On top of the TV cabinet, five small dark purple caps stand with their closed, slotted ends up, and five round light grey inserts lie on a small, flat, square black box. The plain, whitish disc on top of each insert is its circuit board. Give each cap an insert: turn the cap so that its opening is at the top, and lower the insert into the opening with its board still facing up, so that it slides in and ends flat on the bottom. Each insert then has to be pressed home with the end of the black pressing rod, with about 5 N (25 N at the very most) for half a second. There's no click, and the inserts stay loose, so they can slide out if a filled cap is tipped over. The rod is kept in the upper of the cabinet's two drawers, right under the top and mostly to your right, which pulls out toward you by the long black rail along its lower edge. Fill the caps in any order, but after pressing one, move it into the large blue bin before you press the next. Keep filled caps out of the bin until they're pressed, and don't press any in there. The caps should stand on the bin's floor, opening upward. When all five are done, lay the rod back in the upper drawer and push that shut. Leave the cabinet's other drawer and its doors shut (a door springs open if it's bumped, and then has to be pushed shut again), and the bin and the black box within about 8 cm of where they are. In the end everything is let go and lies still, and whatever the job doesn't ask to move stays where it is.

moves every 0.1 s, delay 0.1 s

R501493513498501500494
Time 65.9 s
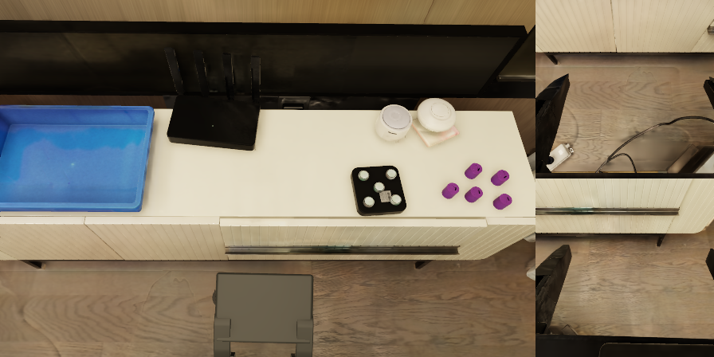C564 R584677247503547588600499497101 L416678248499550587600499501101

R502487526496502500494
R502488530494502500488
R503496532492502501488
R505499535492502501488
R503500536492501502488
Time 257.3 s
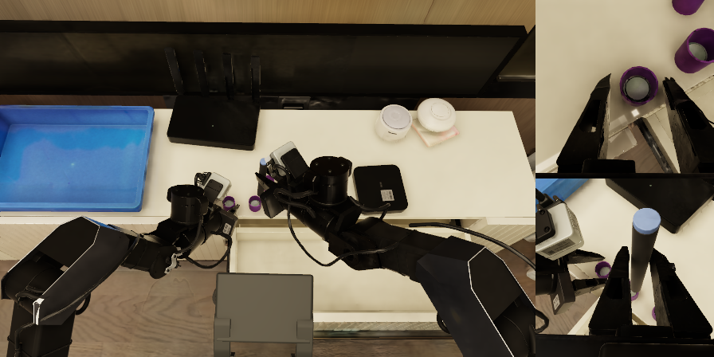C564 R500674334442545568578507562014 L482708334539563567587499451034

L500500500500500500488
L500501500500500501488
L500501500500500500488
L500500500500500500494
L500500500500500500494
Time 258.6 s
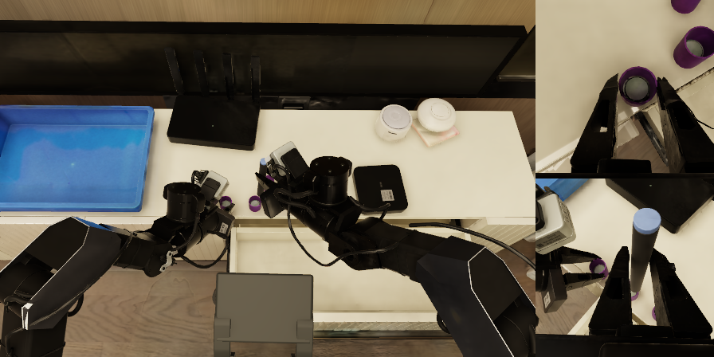C564 R500674334442545568578507562014 L480704333539564566587499450026

L474470513500494500500
L470475515500493500500
L468479516500493500500
L468479517500493500500
L466480517500492500500
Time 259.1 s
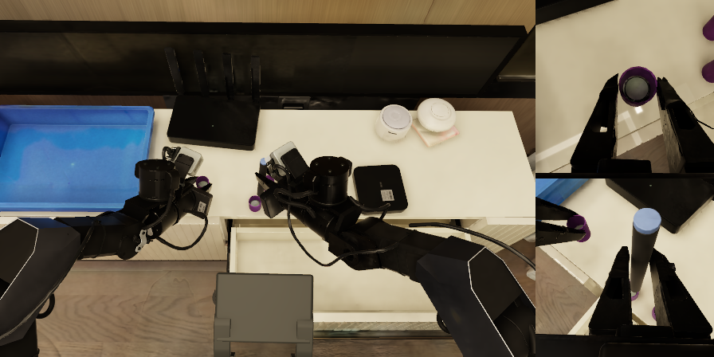C564 R500674334442545568578507562014 L468692339532565569591499459026

L479486511501495500500
R495503499500503499490 L477490511501495500500
R491506499501505498490 L472493513500494500500
R486510497501505499490 L463493516500492500500
R489516496 L463493517500493500500
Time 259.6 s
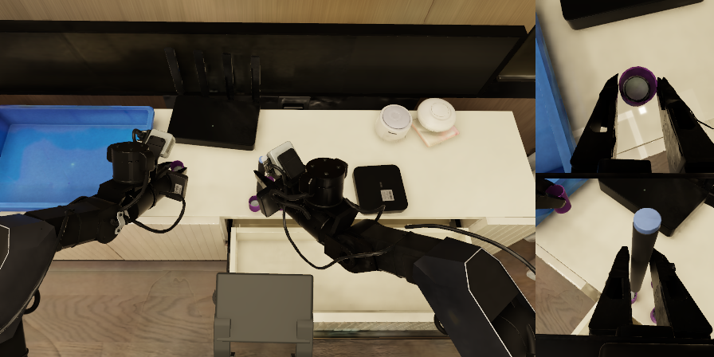C564 R499673335446544572581505558014 L455687345525565572595499468026

R493520496 L462496516500493500500
R497521497499501499490 L462498517501492500500
R499515499 L475500510500495500500
R499510498 L476501509499495500500
R500505499 L471500512500494500500
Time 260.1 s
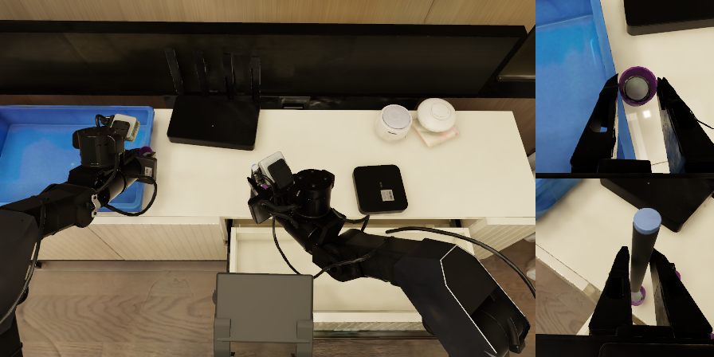C564 R496679334447544573582504557014 L439686352517565574598499479026

R500503500 L463499516501492501500
R500503500 L475500510500495500500
R500503500 L476500510500495500500
R500503500 L471500512500494500500
R500502500 L463500515501493500500
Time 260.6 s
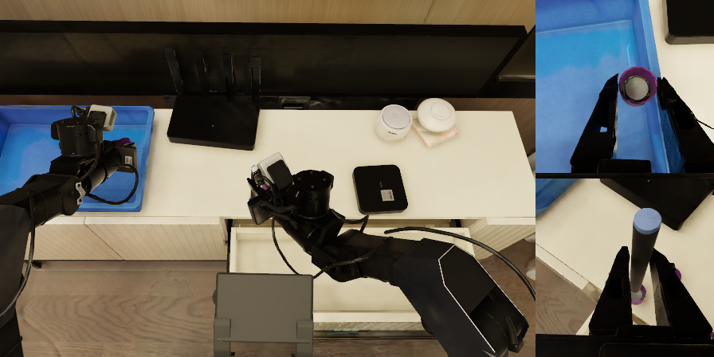C564 R496679334448544573582504556014 L427686358510565576599499488026

L475500510500495500500
L475501510500495500500
L471501513501494500500
L464503514501493500500
L472516511500495500500
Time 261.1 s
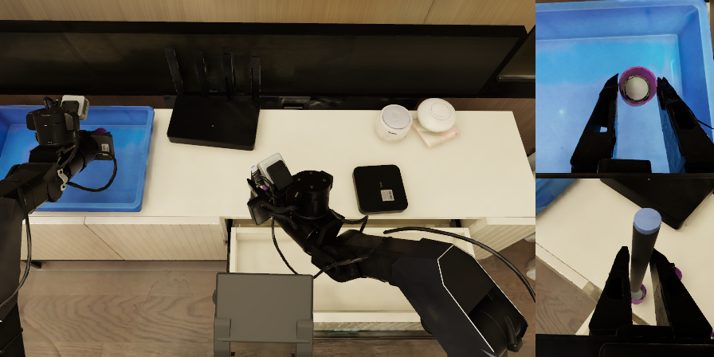C564 R496680334448545573582504556014 L413687364502564577600499498026

L479526508500496500500
L488525505
L494525501
L498521501
L499519500
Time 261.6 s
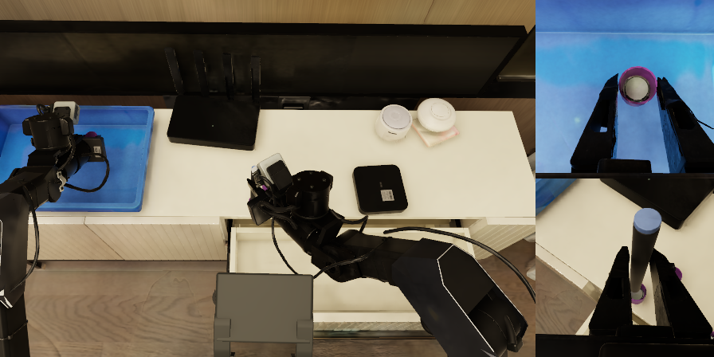C564 R496680334448545573582504556014 L405697367499563577600499502026

L499518499
L499514499
L499510500
L499508500
L499506500
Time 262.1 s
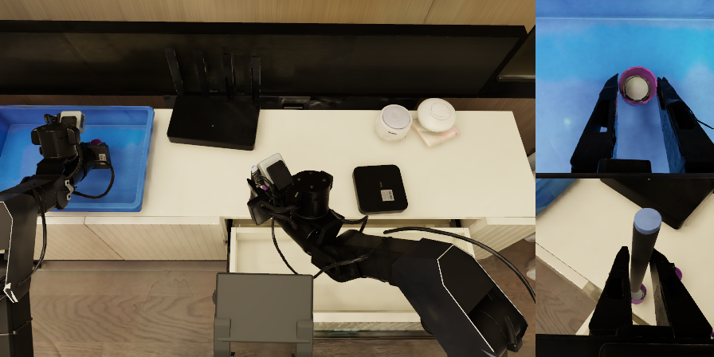C564 R496680334448545573582504556014 L405704367499564577600499502026

L500506500
L500506500
L499507500
L499505500
hold
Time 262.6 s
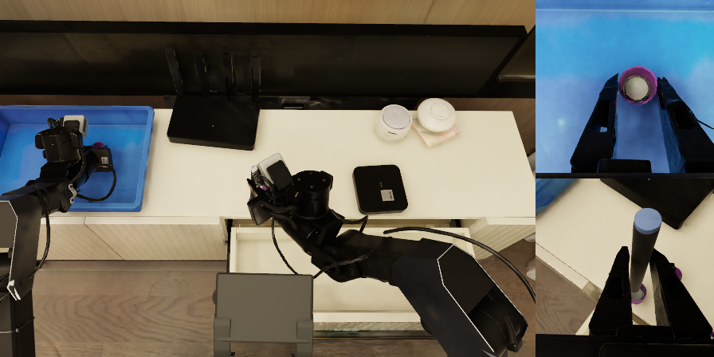C564 R496680334448545573582504556014 L405707367499563577600499502026

hold
hold
hold
L499501500500499500515
L500501500500499500515
L500500500500500500510
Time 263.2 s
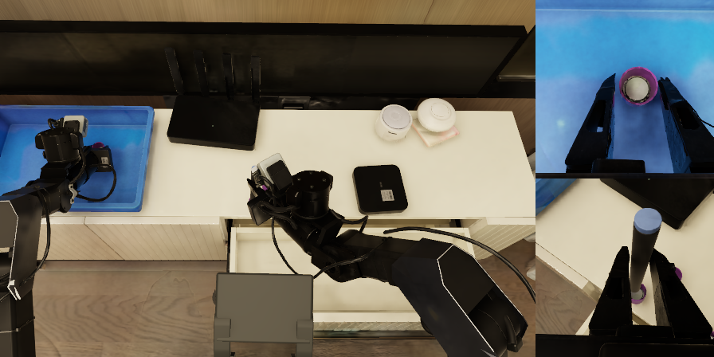C564 R496680334448545573582504556014 L405708367499563577600499502034

hold
L500498500
hold
R501501500 L501484500
R502503500 L500468501
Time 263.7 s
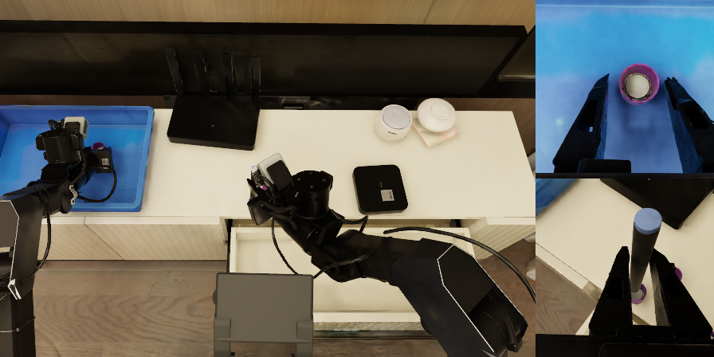C564 R496680334448545573582504556014 L405708366499564577600499503039

R501504501 L500457501
R501503501 L500468502
R501504500 L505474498501501500500
R502504500 L510474493499503500500
R502504500 L510476494499503500500
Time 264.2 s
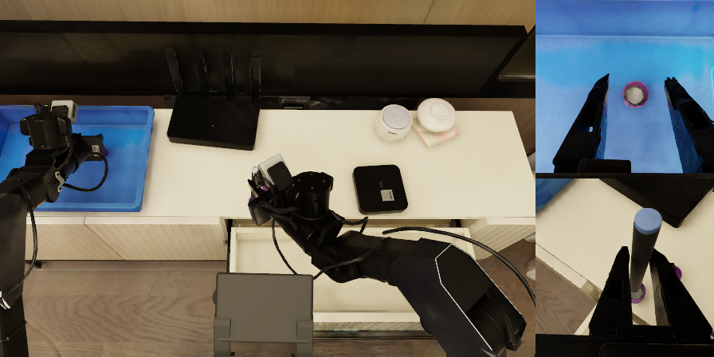C564 R497681334448545573583504556014 L405694366499563577600499502039

R501507501 L521481490500506500500
R500510501 L530492484499509500500
R500513500 L534499480498510499500
R500514499 L534499480499509499500
R500513499 L535499479499509500500
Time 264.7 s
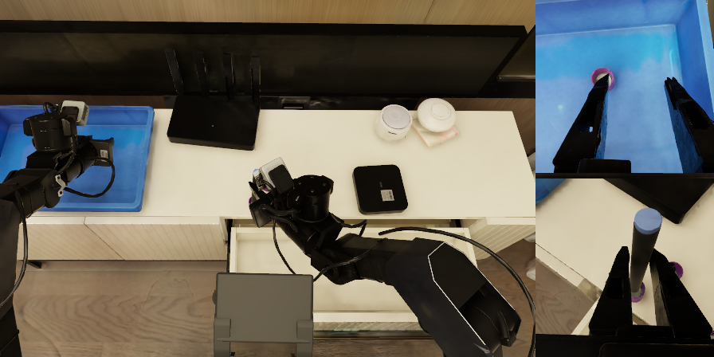C564 R497685334448544573583504556014 L416688360507564576600499491039

R500513500 L537499479499510500500
R500509500 L523499487499507500500
R501508500 L523499487500507500500
R501507500 L528500483500508500500
R501508500 L536500478500510499500
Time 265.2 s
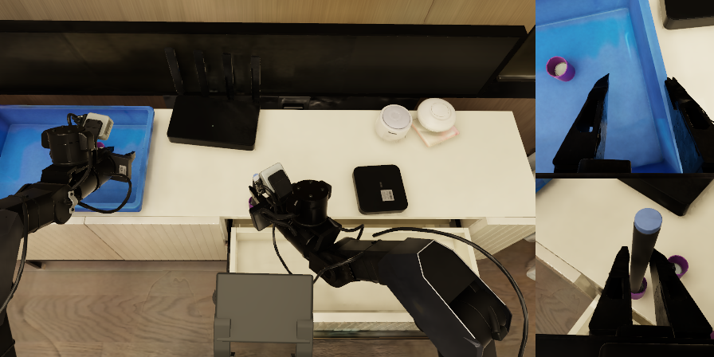C564 R497689334448544573583505556014 L429687352517565574598500478039

R500506500 L523500486500507499500
R500508498499499498490 L523499486500507500500
R502513496497499497490 L528499483500508500500
R502517495496499497490 L536498478500510499500
R502516495497499497490 L523499486500507500500
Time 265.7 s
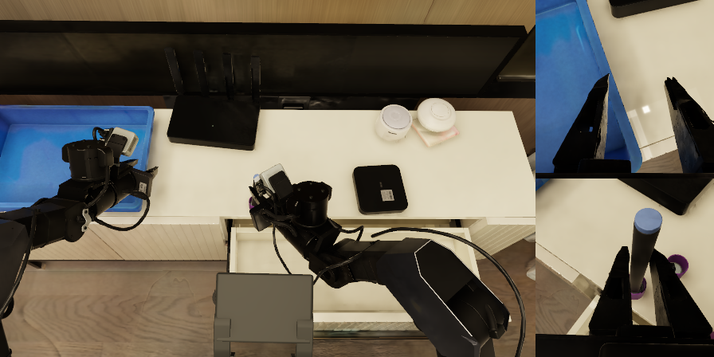C564 R497690334448544573583505556014 L442687344527565571594499465039

R502515495497499497490 L523499486500507500500
R502515495497499497490 L528499483501508500500
R502515495497499497490 L534499480501510499500
R502515495497499497490 L523500486500507499500
R502515495497499497490 L518499489500505499500
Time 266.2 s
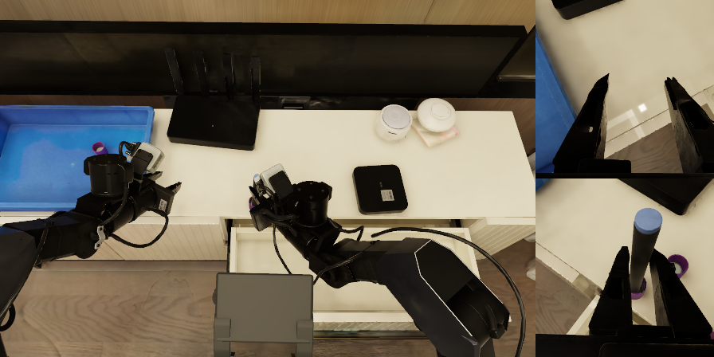C564 R497690334448544573583505556014 L454687337536564568589499454039

R502515495497499497490 L517498489501505500500
R502515495497500497490 L518498489501505500500
R501514496497500497490 L515499491500504499500
R501514496497499497490 L512499493500504499500
R501514496497499497490 L510499494501503500500
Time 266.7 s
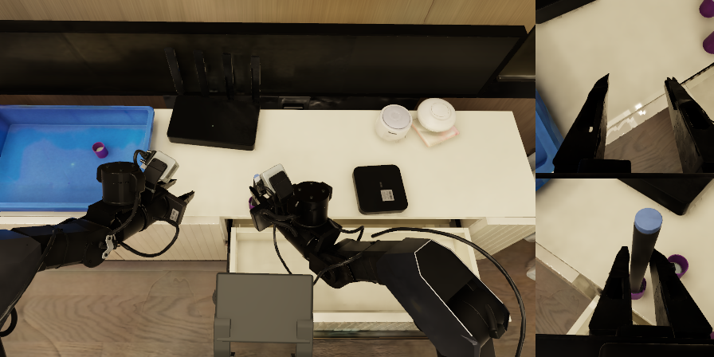C564 R497690334448544573583505556014 L461687333541564565585499448039

R501514495497500497490 L509499495
R501514495497500497490 L509499494500503500500
R501514496497499497490 L509499495500503500500
R501514496497499497490 L508499495500503500500
R502514496497499497490 L506500496
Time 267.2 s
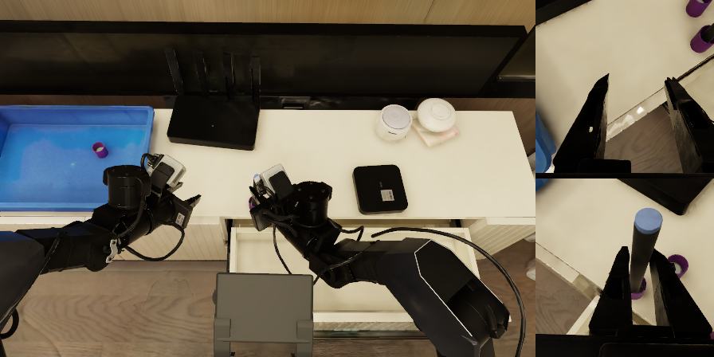C564 R497690334448544573583505556014 L464687331543563564583499445039

R501514495497499497490 L503501497
R501514495497499497490 L502501498
R501514495497500497490 L502500498
R501514495497500497490 L502500498
R501514495497499497490 L502500498
R501514495497499497490
R501514495497499497490
R501514495497499497490
R501514495497499497490
R499504500498500499490
R497494504500500501490
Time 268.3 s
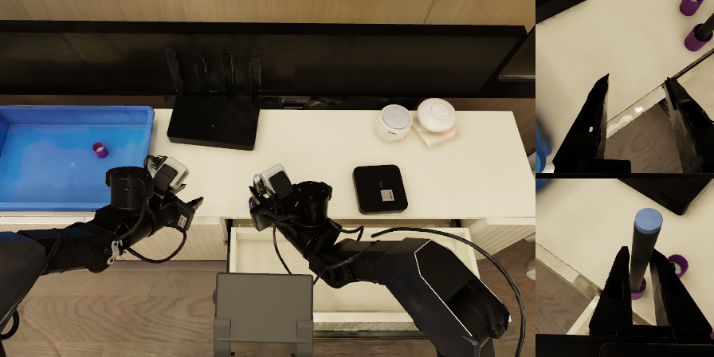C564 R497690334448544573583505556013 L465687330544563564583499444039

R496490505
R495486506
R495481504
R496475504
R497468503503500502490 L514504502
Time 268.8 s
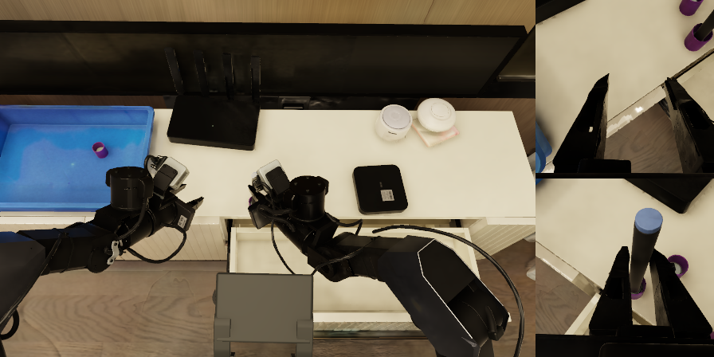C564 R496689335449548571582504556013 L465687330544563564583499444039

R498464504503500502490 L529508504
R499460505504501503490 L539511504
R512465504504501504490 L539511505
R525471502504500503490 L539510506
R534475502503501502490 L538510505
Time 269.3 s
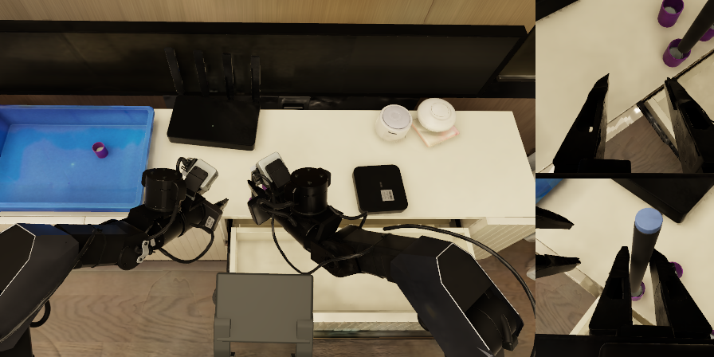C564 R498682334448548570582504558013 L479691331544564563582500443039

R536474505504502503490 L535511504
R532473505505502503490 L529511504
R527475504504502502490 L523509503
R521477503504501503490 L518508503
R516479504504501503490 L513505502
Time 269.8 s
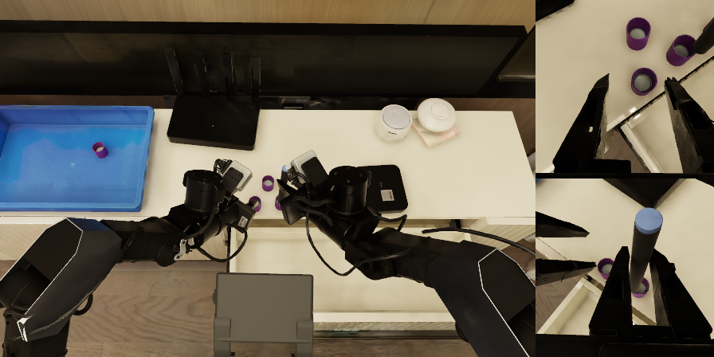C564 R511679333448548571582505557013 L493695333544564563582500443039

R509483504504501502490 L508507502
R503484504504501502490 L504509501
R500485503503500502490 L502510501
R500486503503500502490 L501509502
R500485504504500502490 L501508502
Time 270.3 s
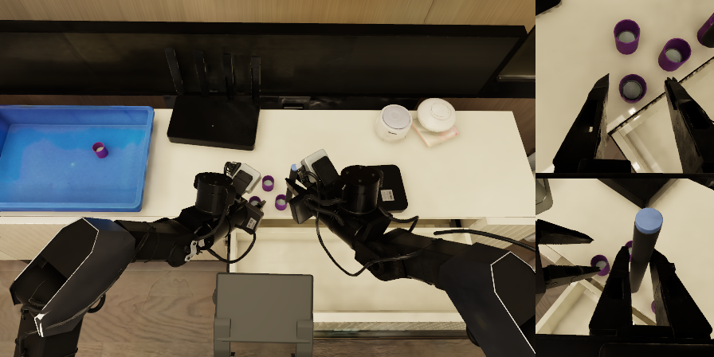C564 R514678333449548571582505556013 L496698333544564563582500443039

R500485504504500502490 L501509502
R500489503503500502490 L500509502
R500494501 L499506502
R500497501 L499503501
L499501502
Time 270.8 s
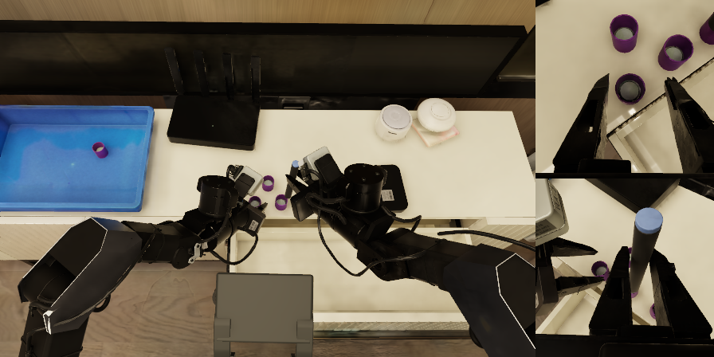C564 R515675334448545572582505556013 L497701333544564563582499443039

L499501502
L499501502
L498501502
L499501502
hold
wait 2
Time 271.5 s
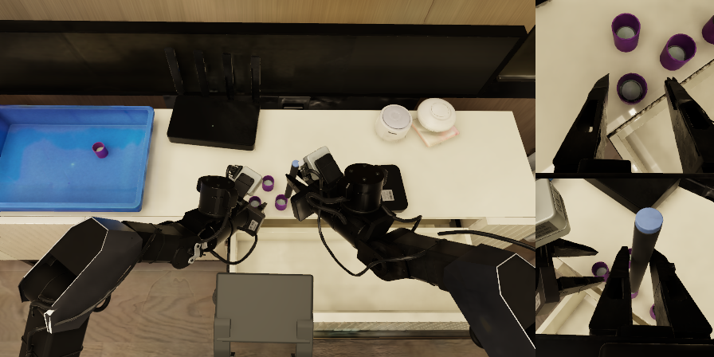C564 R514675334448545572582505557013 L497701333544564563582500443039

L499505502
L498510503
L498510502
L499509501
L500507501
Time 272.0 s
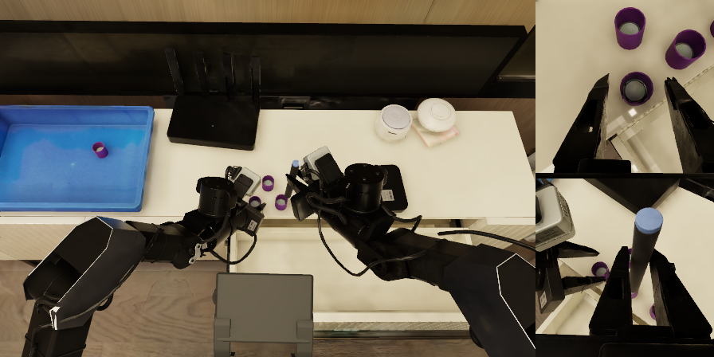C564 R515675334448545572582505557013 L496704334544564563582499443039

L500508501
L500506500
L500506500
L500506500
L499508500
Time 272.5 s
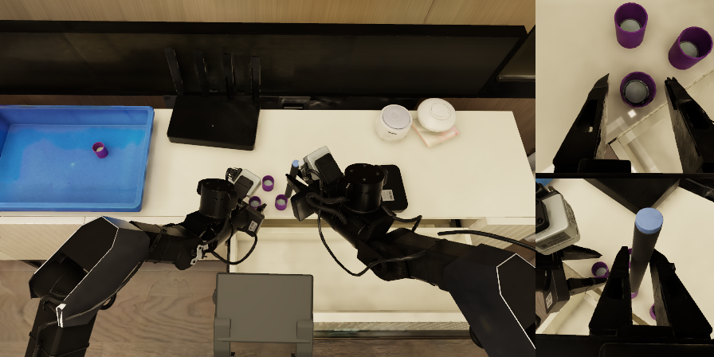C564 R515675334448545572582505557014 L496706335544563564583499444039

L500506499500500500494
L500503499500500500494
L500501499500500500488
L500500500500500500488
L500500500500500500488
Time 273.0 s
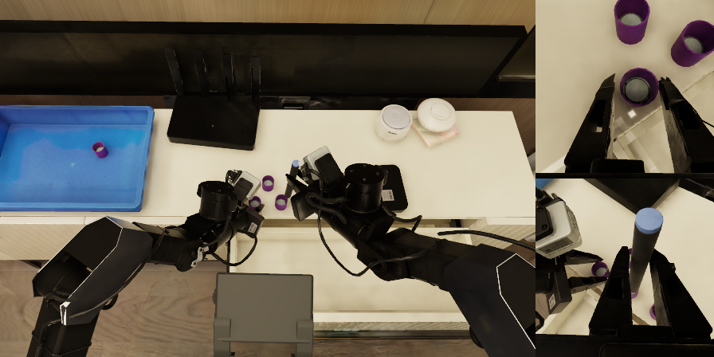C564 R515675334448545572582505557014 L496708335544563564583499444029

L500500500500500501488
L500500500500500501494
L500500499500500500494
L500501499500500500494
L500500500500500500504
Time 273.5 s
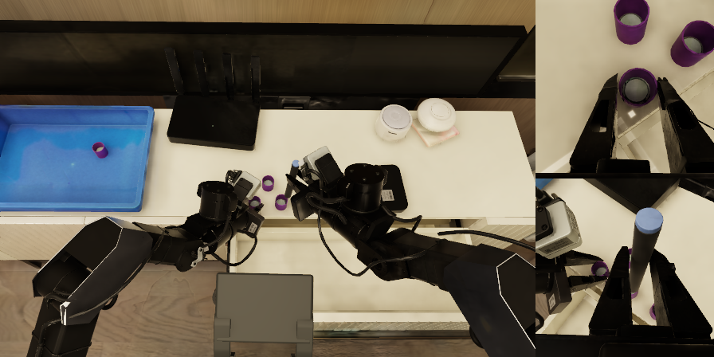C564 R515675334448545572582505557014 L496708335544563564583499444026

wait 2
L495485500
L491471501
L487459503
L492470504
L484480506501497500500
L475487507499495501500
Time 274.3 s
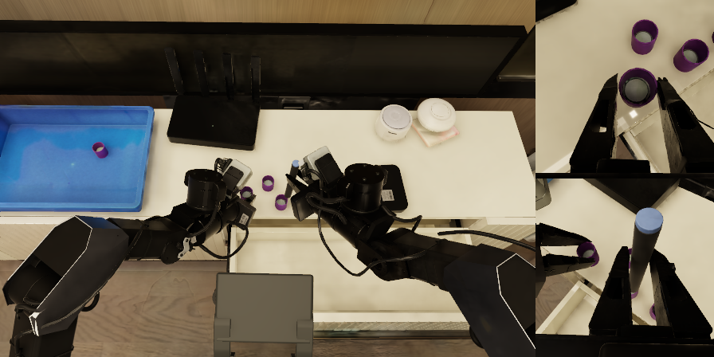C564 R515675334448545572582505557014 L492697335544563564583499444026

L467484510499493500500
L463480514500492500500
L463482513500493500500
L464485512499493500500
L475489509500495500500
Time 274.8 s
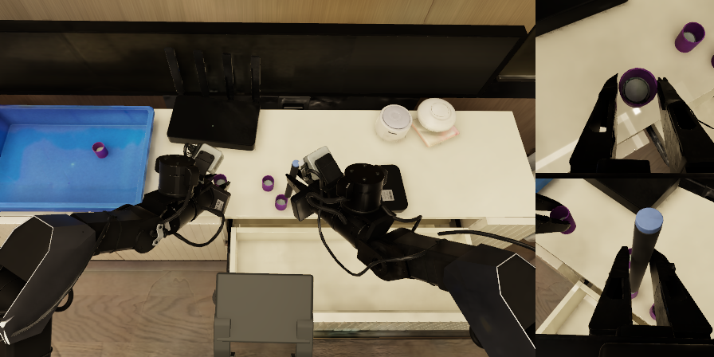C564 R515675334448545572582505557014 L477691340536565567588499453026

R491501509500502499490 L475490509500495500500
R483503518501504498490 L470491510500494500500
R476506522501504498490 L462490513500493501500
R481511512 L474491510500495500500
R483513510499501498490 L474494509500495500500
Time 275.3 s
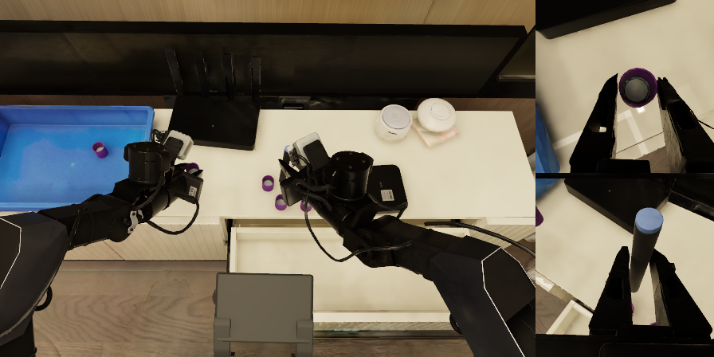C564 R510673341452543577585502552014 L463687344529565570592499462026

R484512512499502498490 L469497509500494500500
R481509516500503498490 L460499512500492500500
R485510509 L473497509500495500500
R490514502 L473498508500495500500
R496515498 L470498509500494500500
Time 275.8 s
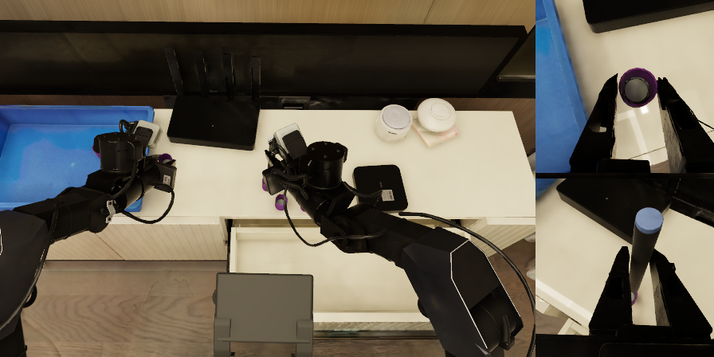C564 R504676347456544578587500549014 L450686348523566572595499470026

R499515499 L460499512500492501500
R499510499 L473498509501495500500
R500507499 L473499509501495500500
R500503499 L469500510500495500500
L460500512500493500500
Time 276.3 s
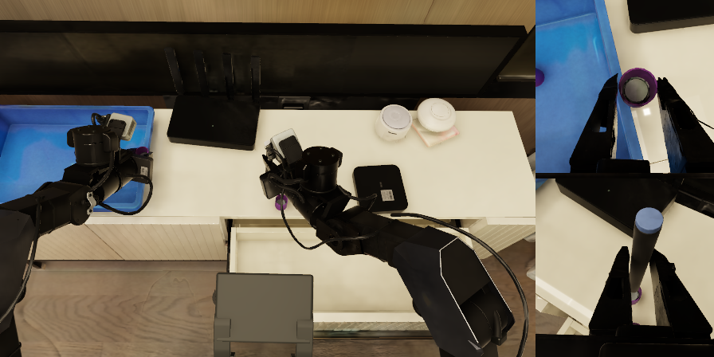C564 R504680347456545578587500549014 L437686352517565574598499478026

L472500508500494500500
L473501508500495500500
L470501509500495500500
L460501512501492501500
L472500508501494500500
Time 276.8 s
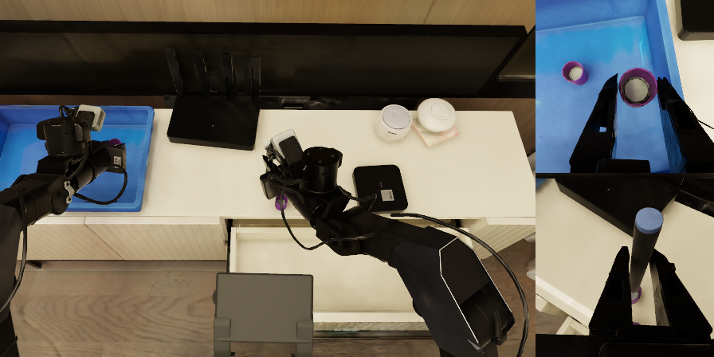C564 R504680347456545578587500549014 L421686357510565575599499488026

L473500508500495500500
L469500509500495500500
L461500512501493500500
L473501508500495500500
L473502508500495500500
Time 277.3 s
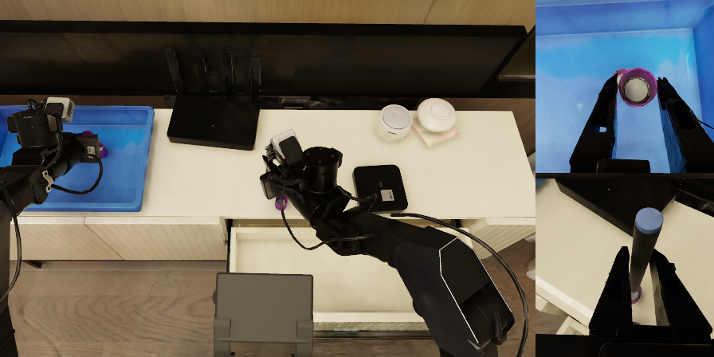C564 R504680347456545578587500549014 L407686361503564576600500497026

L469502509501494500500
L461503511501493500500
L467515509501494500500
L474526507501495500500
L485526504
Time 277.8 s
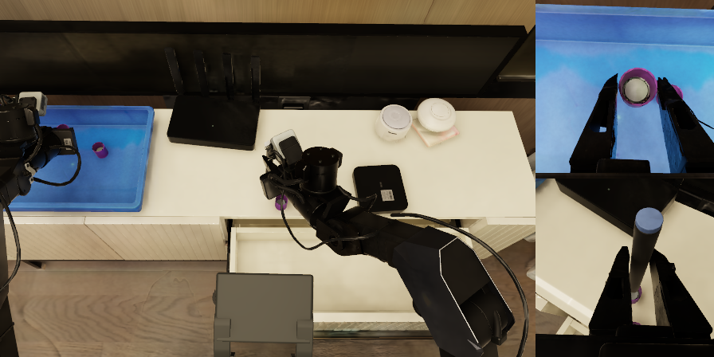C564 R504680347456545578587500549014 L393689366496563578600499506026

L493527500
L498523500
L499521500
L499520500
L500516500
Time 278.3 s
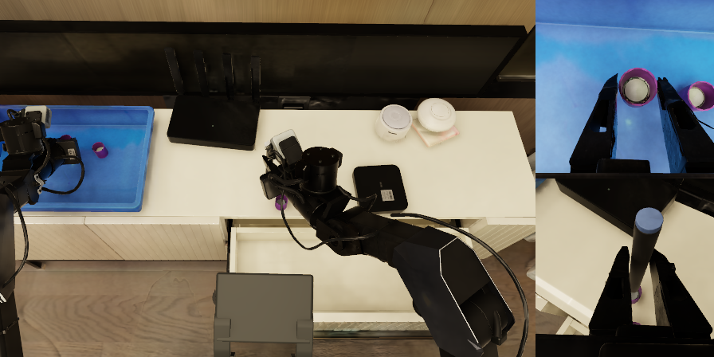C564 R504680347456545578587500549014 L390700367495563577600499507026

L500511500
L500509500
L500507500
L500507500
L500507500
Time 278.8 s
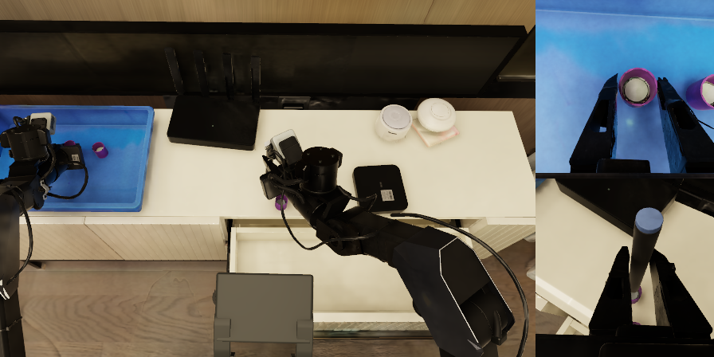C564 R504680347456545578587500549014 L390705367495563577600499507026

L500507500
L500507500
L500504500
L500501500
hold
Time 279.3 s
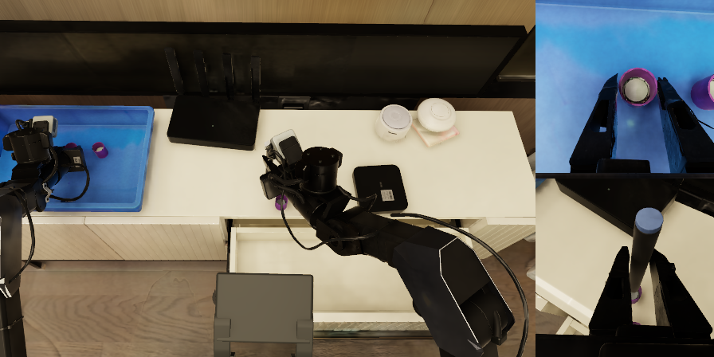C564 R504680347456545578587500549014 L390708367495563577600499507026

hold
L501501500500500500514
L501501500500500500514
L500501500500500500510
hold
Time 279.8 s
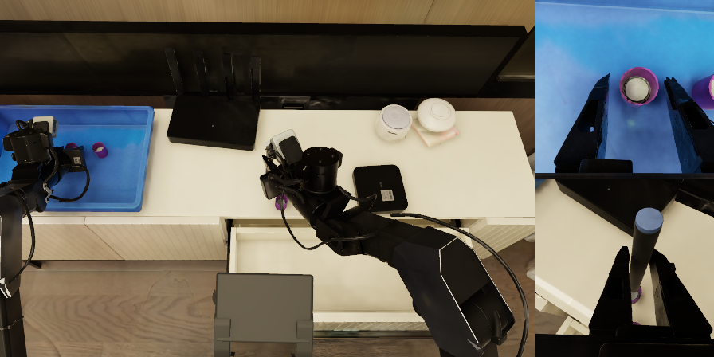C564 R504680347456545578587500549014 L390708366495563577600499508039

hold
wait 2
L501485501
L500470500
L500457501
L499464503
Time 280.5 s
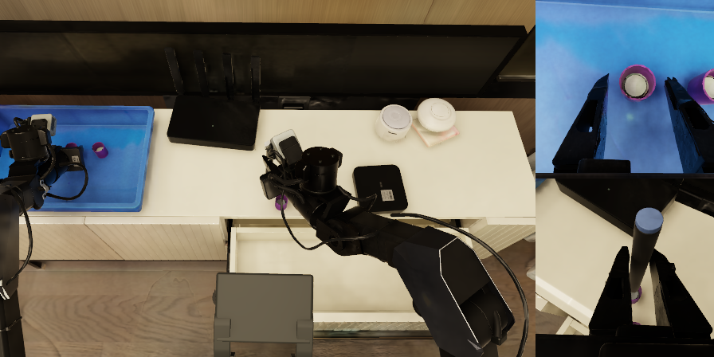C564 R504680347456545578587500549014 L390704366495565576600499508040

R499505500 L506469500501502500500
R499510499 L511472495498504500500
R500511499 L511474496499503500500
R500513499 L521479496501506500500
R500511499 L532491491499510500500
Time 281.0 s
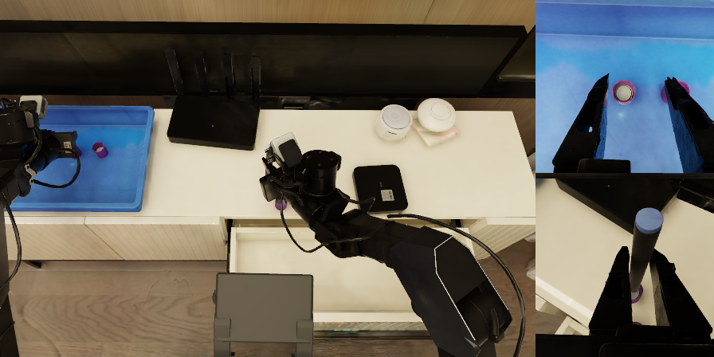C564 R504682347456545578587500549014 L394689365498564577600499504040

R500512499 L539498488497512500500
R499512499 L539499488497512500500
R500512499 L538497488498512500500
R500512499 L538498488498512500500
R500509499 L526499492499508500500
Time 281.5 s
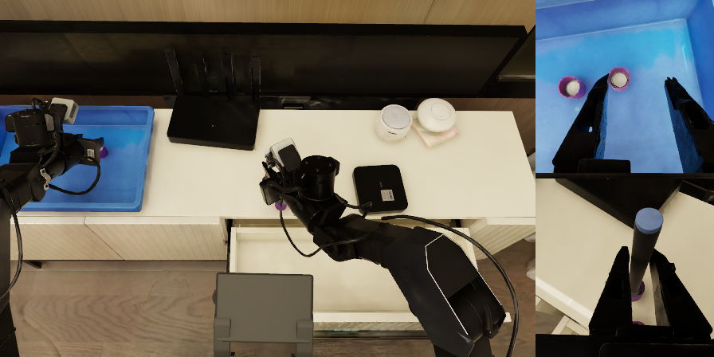C564 R504687346456544578587500549014 L411688361512566574599500484040

R500508499 L526499491499508499500
R499507500 L531499489499510500500
R500508500 L539497489500512500500
R500507500 L527497493500508499500
R501509498499499499490 L526497492500508499500
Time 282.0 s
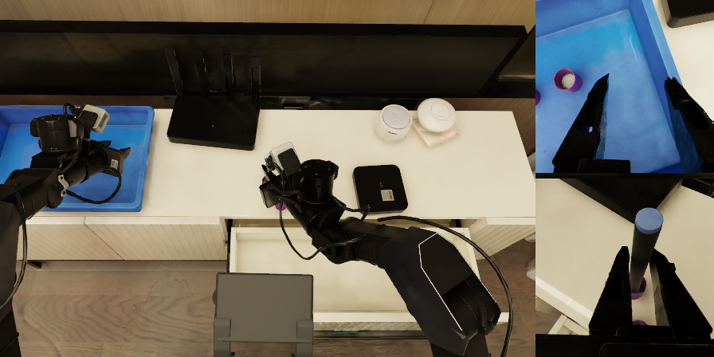C564 R504689346456545578587500549014 L426688356523567570595500469040

R501513496498499498490 L530498490500510500500
R502517495496500497490 L539498488500513499500
R502516495496500497490 L526498492500508499500
R502516495496500497490 L525498492500508499500
R502516495496500497490 L531498490501510500500
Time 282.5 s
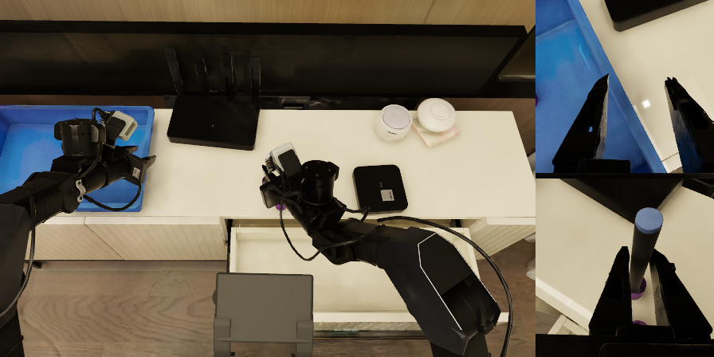C564 R504690346456544578587500549014 L439688352534567566589499454040

R502516495496500497490 L538498488501512499500
R502516495496500497490 L526499491500508499500
R501516495496500497490 L525498492501508499500
R501515496496500497490 L531499490501510499500
R502514496497499497490 L537499488501512499500
